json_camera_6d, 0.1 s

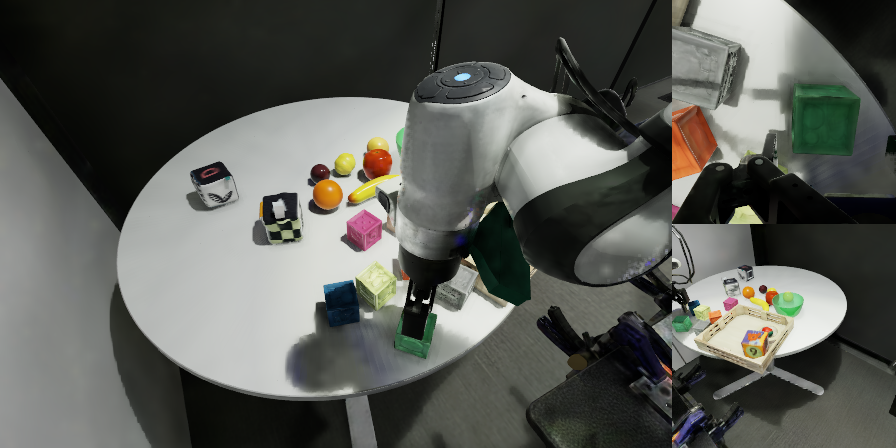R 124 128 511, 8 71 70, -36 68 -64, 80. Camera 554, -8 -70 -71
{"arm": {"position": [0.124, 0.128, 0.511], "rotation": [0.930, 0.204, -0.305, -0.358, 0.679, -0.641], "gripper": 0.080}}

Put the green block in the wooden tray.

{"arm": {"position": [0.120, 0.135, 0.511], "rotation": [0.925, 0.214, -0.314, -0.372, 0.680, -0.632], "gripper": 0.080}}
